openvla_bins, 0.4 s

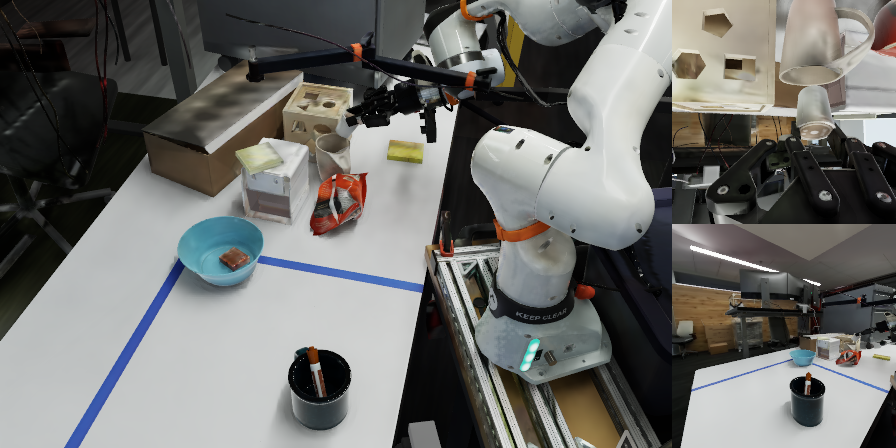R 37 -246 1503, -91 27 31, -6 66 -75, 36. Camera 987, 0 -75 -66

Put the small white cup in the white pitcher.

114 130 131 128 128 128 0
